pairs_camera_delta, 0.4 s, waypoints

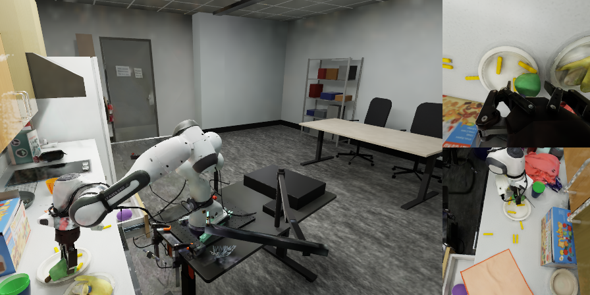R -556 428 897, -15 96 22, 67 26 -69, 88. Camera 716, 0 -95 -30

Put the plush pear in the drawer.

position x=-1 y=+1 z=-1 rotation rx=+0.1 ry=-0.2 rz=+0.2 grip=-4
